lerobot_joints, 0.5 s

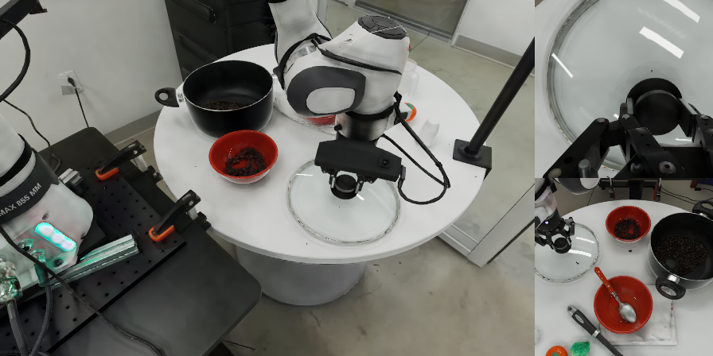R joints -22 41 -7 -121 14 163 -65, 481 -272 44, 0 1 -100, -43 90 1, 46. Camera 60 -468 576, 46 47 -75, 69 -72 -3
{"j1.pos": -21.6, "j2.pos": 41.2, "j3.pos": -6.6, "j4.pos": -121.1, "j5.pos": 14.2, "j6.pos": 162.7, "j7.pos": -64.9, "grip.pos": 52}

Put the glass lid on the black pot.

{"j1.pos": -19.5, "j2.pos": 33.6, "j3.pos": -8.7, "j4.pos": -124.4, "j5.pos": 12.8, "j6.pos": 158.2, "j7.pos": -63.4, "grip.pos": 8}
